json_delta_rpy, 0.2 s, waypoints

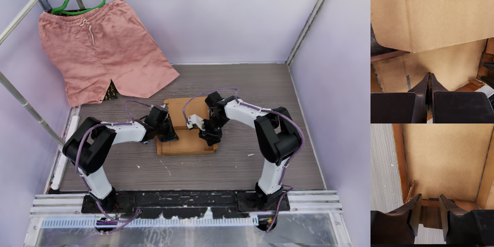R 261 -107 34, -15 45 -88, 99 5 -14, 29. L 289 39 18, 40 -46 -79, 4 -85 52, 0. Camera -170 -9 944, 50 0 -87, -1 -100 -1

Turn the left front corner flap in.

{"right": {"position": {"x": -8.4, "y": 15.9, "z": 14.3}, "rotation": {"roll": 6.6, "pitch": 3.1, "yaw": -0.5}, "grip": 0.33}, "left": {"position": {"x": -8.5, "y": 8.7, "z": -13.6}, "rotation": {"roll": 2.1, "pitch": 2.1, "yaw": 0.6}}}
